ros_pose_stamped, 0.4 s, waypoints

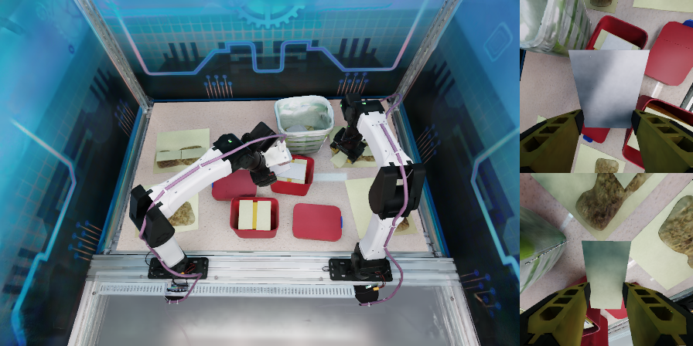R 363 -265 150, 5 1 -100, -68 -73 -4, 41. L 278 3 208, 31 -30 -90, -92 -35 -19, 63. Camera -155 -9 975, 48 4 -88, 1 -100 -4
right_pose: {position: {x: 0.3632, y: -0.2648, z: 0.1502}, orientation: {x: -0.929, y: 0.369, z: -0.021, w: 0.013}}
right_gripper: {position: 0.0409}
left_pose: {position: {x: 0.2778, y: 0.0028, z: 0.2075}, orientation: {x: 0.793, y: -0.568, z: 0.218, w: 0.035}}
left_gripper: {position: 0.0626}

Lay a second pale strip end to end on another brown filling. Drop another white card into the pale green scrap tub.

right_pose: {position: {x: 0.4312, y: -0.3344, z: 0.0925}, orientation: {x: -0.794, y: 0.607, z: -0.003, w: 0.014}}
right_gripper: {position: 0.0305}
left_pose: {position: {x: 0.4088, y: -0.0662, z: 0.2393}, orientation: {x: 0.830, y: -0.404, z: 0.371, w: 0.100}}
left_gripper: {position: 0.0522}
